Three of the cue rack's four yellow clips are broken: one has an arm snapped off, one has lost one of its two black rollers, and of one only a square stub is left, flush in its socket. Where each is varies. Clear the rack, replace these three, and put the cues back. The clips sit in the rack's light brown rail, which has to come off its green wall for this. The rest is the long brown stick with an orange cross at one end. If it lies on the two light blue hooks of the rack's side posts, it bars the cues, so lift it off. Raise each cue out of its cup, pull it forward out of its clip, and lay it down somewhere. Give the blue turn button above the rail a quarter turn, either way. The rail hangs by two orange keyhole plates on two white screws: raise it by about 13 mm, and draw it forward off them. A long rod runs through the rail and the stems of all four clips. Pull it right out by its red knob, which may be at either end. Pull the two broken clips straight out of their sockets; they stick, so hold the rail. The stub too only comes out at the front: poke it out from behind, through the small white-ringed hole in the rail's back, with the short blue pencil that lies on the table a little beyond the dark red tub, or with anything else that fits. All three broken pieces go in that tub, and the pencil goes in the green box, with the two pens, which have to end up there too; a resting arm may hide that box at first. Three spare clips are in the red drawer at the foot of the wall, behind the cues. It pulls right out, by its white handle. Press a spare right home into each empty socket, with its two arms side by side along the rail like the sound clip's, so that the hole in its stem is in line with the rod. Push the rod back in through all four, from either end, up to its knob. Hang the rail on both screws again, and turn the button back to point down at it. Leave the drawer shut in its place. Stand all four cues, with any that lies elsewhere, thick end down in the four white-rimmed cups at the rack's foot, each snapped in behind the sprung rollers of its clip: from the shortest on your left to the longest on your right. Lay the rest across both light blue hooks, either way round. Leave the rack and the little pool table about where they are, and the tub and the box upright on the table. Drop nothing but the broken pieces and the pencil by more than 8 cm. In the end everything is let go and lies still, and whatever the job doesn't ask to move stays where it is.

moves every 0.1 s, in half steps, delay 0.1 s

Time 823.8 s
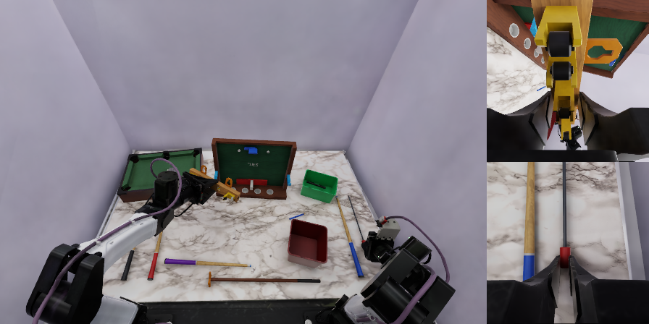C547 R619708341503557582600500496014 L476664376552535578519406530032

hold
hold
R503498500498502499520
R503498500498502499520
R503498500500502500519
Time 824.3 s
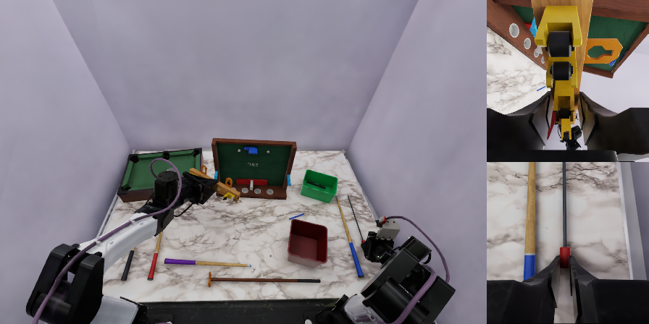C547 R618709341503557582600501496023 L476664376552535578519406530032

R504498498
R504498498
hold
hold
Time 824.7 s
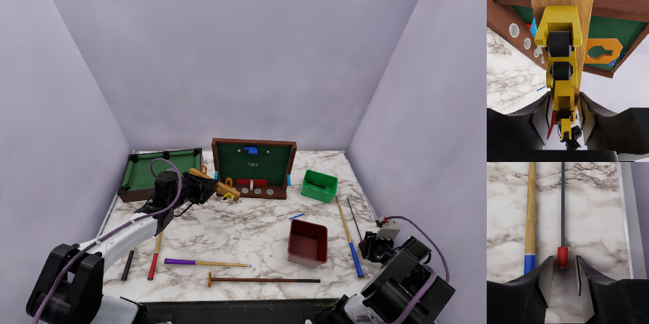C547 R618709341503557582600501496033 L476664376552535578519406530032

R501478490
R502458480498500499500
R499442477495492493500
R499434480492484488500
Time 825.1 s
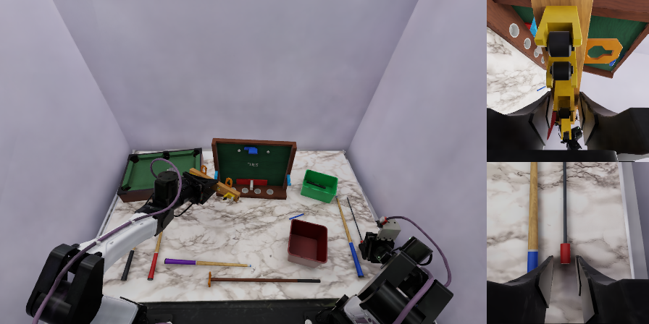C547 R618706339503558582600501495033 L476664376552535578519406530032

R482446490485474484500
R467462495479468484500
R452466506473462482500
R447464515470460476500
